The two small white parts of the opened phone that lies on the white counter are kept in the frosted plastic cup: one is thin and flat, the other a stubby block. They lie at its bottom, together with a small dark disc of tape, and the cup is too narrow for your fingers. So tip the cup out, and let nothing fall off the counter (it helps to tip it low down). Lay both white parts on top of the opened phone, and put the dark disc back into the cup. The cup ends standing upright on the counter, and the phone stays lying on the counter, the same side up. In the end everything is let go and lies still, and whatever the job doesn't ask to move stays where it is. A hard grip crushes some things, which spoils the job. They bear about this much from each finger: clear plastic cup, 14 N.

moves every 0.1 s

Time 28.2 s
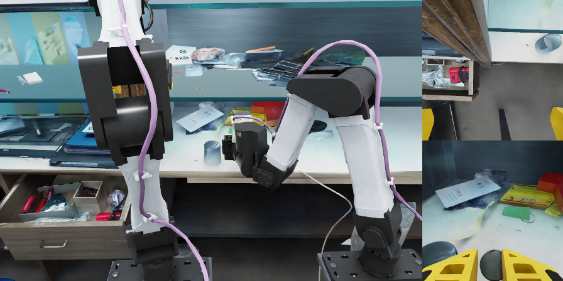C531 R516608444485511598599499515014 L459560416499588547600501501093

hold
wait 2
R488505501498501498500
R477510502497501496500
R466510504497501496500
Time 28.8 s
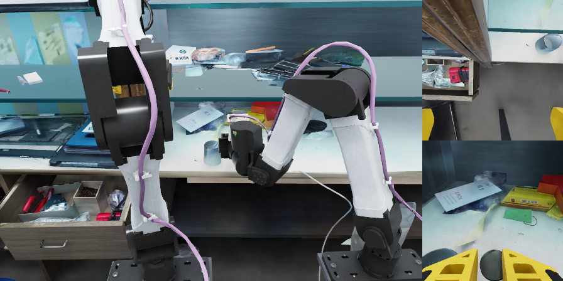C531 R512608446487510599599499513014 L459560416499588547600501501093

R461512501496500496500
R467512500497500497500
R473512500497500498500
R486510499498500498500
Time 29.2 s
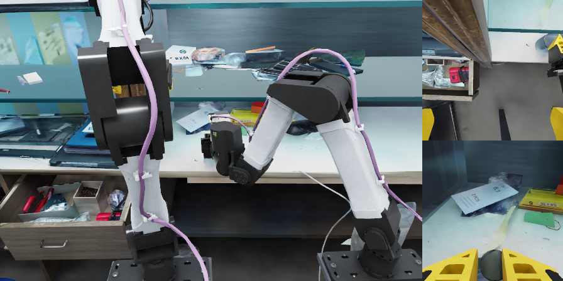C531 R501608448486510599599499514014 L459560416499588547600501501093

R493506499
R497505498498500499519
R497504497498500499519
R497504497498499499511
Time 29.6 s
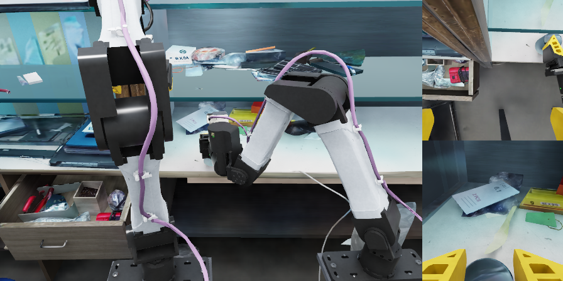C531 R501609448486509599599499514032 L459560416499588547600501501093

R497505497
R497505497
R497505497
R503483492504500502500
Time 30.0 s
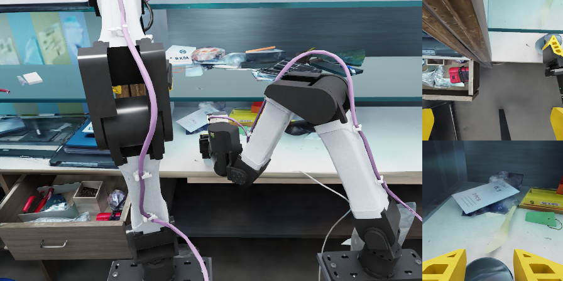C531 R501609448486510599599499514032 L459560416499588547600501501093

R510461487511500505500
R532465489509503505500
R552470493506505505500
R562487497498508503500
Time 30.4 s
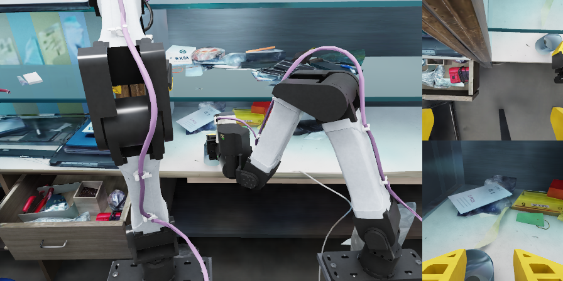C531 R506607444486507599599498514032 L459560416499588547600501501093

R566505500491509500500
R549516502487508500500
R533523502484507500500
R521523503484505501500
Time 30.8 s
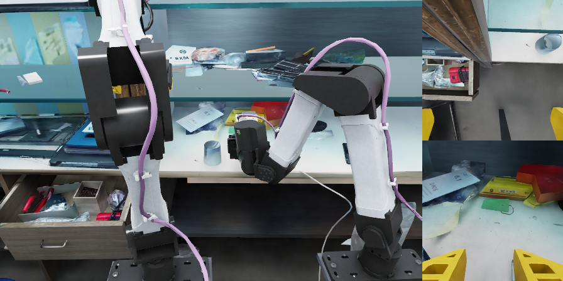C531 R523611445499519598600496502032 L459560416499588547600501501093

R518520504484505502500
R517516506485506504500
R516514507485507505500
R515517506485507504500
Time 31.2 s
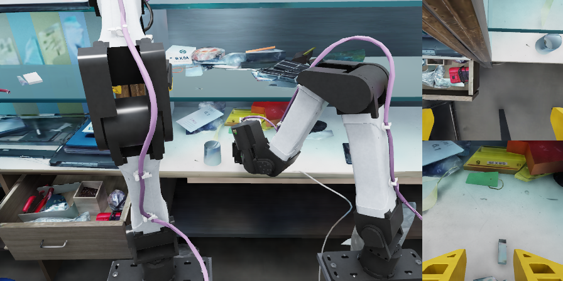C531 R528619447505534594600496496032 L459560416499588547600501501093

R516520505485507503500
R511514505490506503500
R507509504495505503500
R504505502497503502500
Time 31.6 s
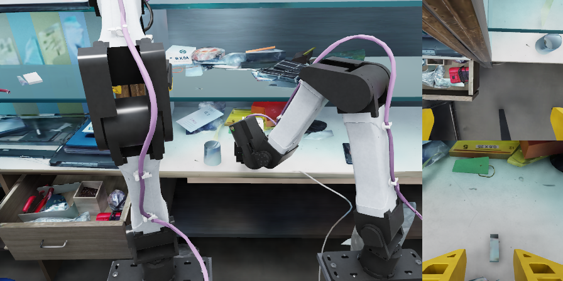C531 R530622448509542590600497491032 L459560416499588547600501501093

R504505501
R504504501
R504503501
R504503501
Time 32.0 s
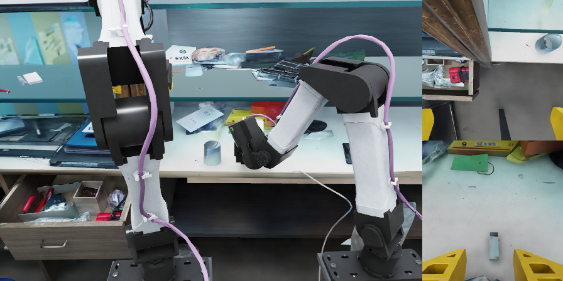C531 R531623448510543590599498490032 L459560416499588547600501501093

R503502501
R503502501
hold
hold
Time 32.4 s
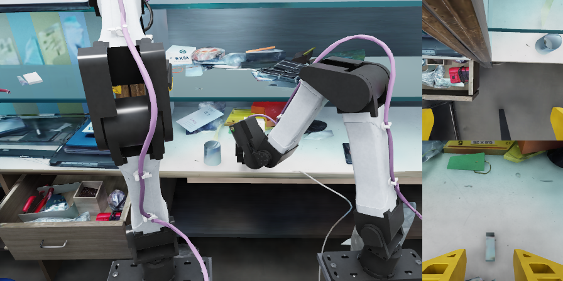C531 R531623449511543589599498489032 L459560416499588547600501501093

hold
hold
hold
R501507508497498499500
R502514515494497498500
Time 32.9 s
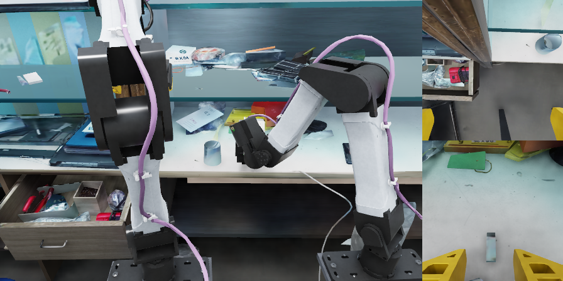C531 R532624450510545589599498489032 L459560416499588547600501501093

R503518521492497497500
R502518521492497497500
R500519512491497498500
R499520504489498500500
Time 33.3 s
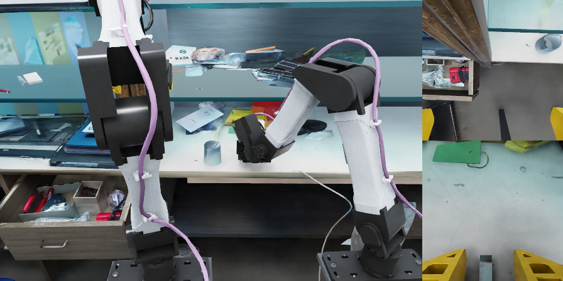C531 R533630457510551585599498489032 L459560416499588547600501501093

R498520499489498500500
R498518499490499501500
R499509500496499501500
R500502500500499500500
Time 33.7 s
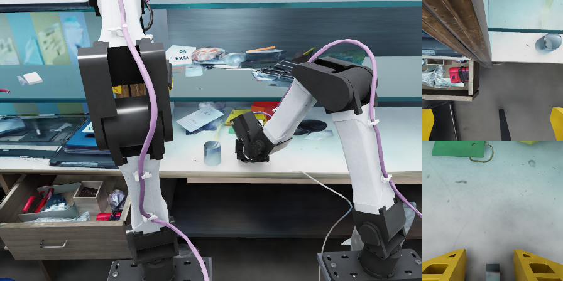C531 R532631458509555583599500490032 L459560416499588547600501501093

R502505497499499499500
R502509496497499499500
R502509496497499499495
R502509496497499499495
R502509496497499499494
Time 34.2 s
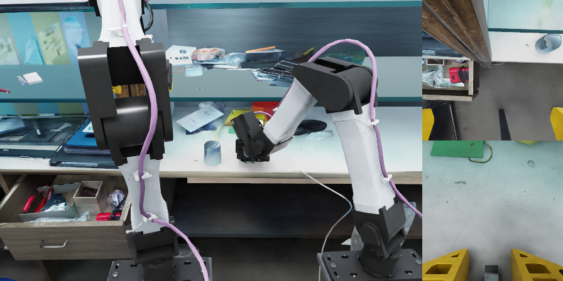C531 R532631459509555583599500490028 L459560416499588547600501501093

R501509496497499498494
R501509495497499498494
R500508495497499498494
R500508495497499498494
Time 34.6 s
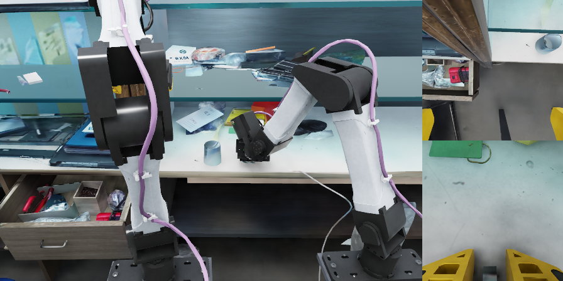C531 R533631459509555583599500489020 L459560416499588547600501501093

R500508495497499499494
R500508495497499499494
R500508495498499499494
R500507496498499498495
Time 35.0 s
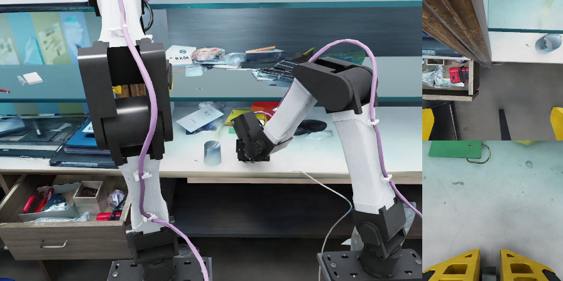C531 R533631459509555583599499489011 L459560416499588547600501501093

R500508495498499498495
R501507496498499499495
R502507496497499499495
R501507496497499499495
R500507495497499499495
R500480497509500499507
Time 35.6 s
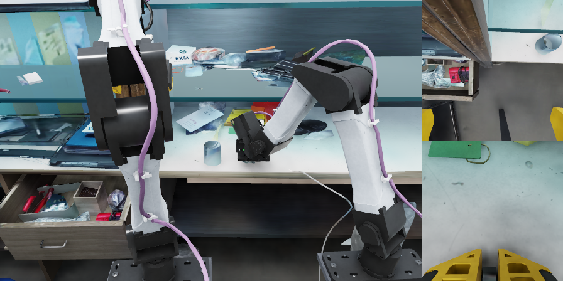C531 R533631459510555583599500489008 L459560416499588547600501501093

R500453499520500499500
R501461499518500498500
R501470499513500497500
R501470505511501499500
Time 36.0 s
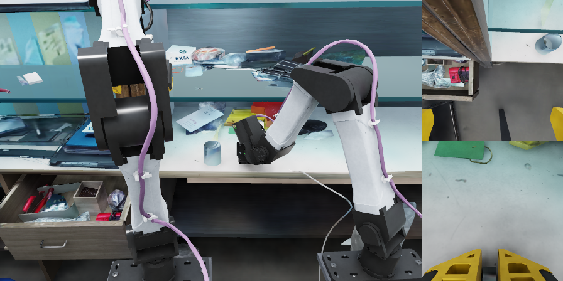C531 R533631457509551586600497492008 L459560416499588547600501501093

R502470506510502501500
R501470506510503501500
R501470506510503502500
R501470506510503502500
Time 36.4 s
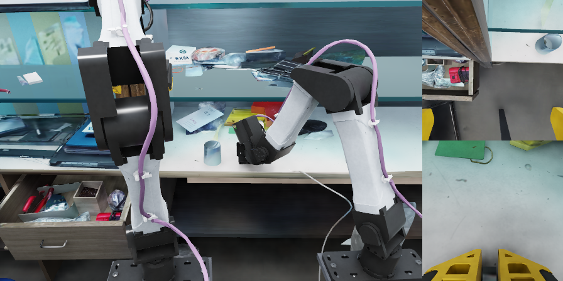C531 R533631457508550586600496492008 L459560416499588547600501501093

R501470506510503502500
R501471506510503502500
R499472506509502503500
R498477505507501503500
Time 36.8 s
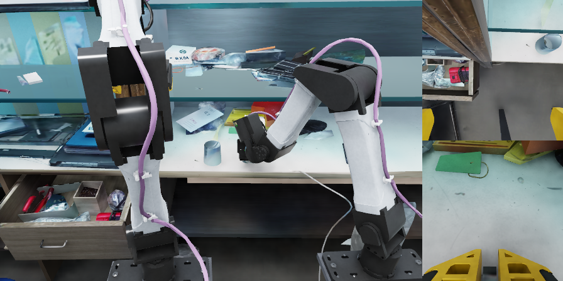C531 R533625458510545589599497490008 L459560416499588547600501501093

R498487503504501502500
R499497501
R499503500
R500503500
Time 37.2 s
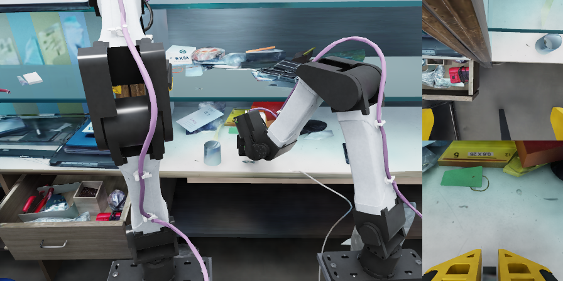C531 R533623458511542590599498489008 L459560416499588547600501501093

R500504500
R500503500
R500503500
R500503500
R500503500
R500503500
R500503500
R499503500
R500503500
R500503500
R499503500
R499503500
R520486502509498502500
R540470503518497505500
R560470497519498504500
R567463497521499503500
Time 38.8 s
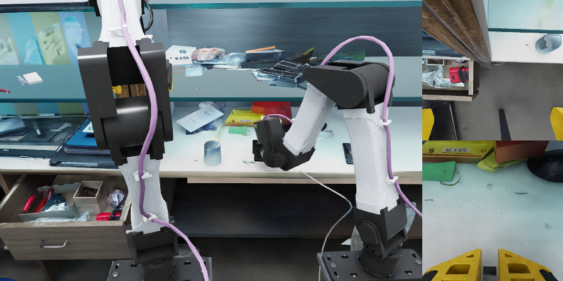C531 R548625455512538592599498488008 L459560416499588547600501501093

R562463498518497502500
R558471498514495501500
R559478500510495500500
R559483502507494500500
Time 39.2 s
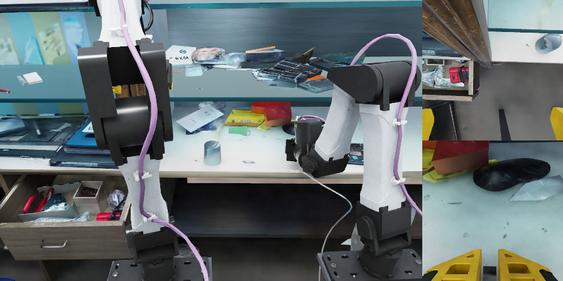C531 R573623454516534593599499483008 L459560416499588547600501501093

R557487503505494500500
R556489503504493500500
R552498506501493501500
R549508509497493501500
